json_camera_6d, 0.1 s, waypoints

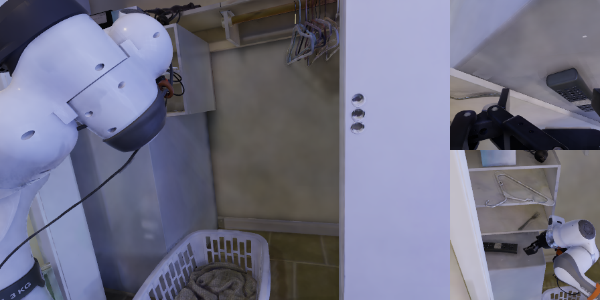R -341 -186 890, -22 63 75, -88 20 -43, 88. Camera 835, -10 -97 -20
{"arm": {"position": [-0.341, -0.186, 0.890], "rotation": [0.420, 0.753, -0.506, -0.880, 0.201, -0.430], "gripper": 0.088}}

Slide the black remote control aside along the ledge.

{"arm": {"position": [-0.350, -0.187, 0.901], "rotation": [0.412, 0.771, -0.485, -0.876, 0.188, -0.444], "gripper": 0.088}}
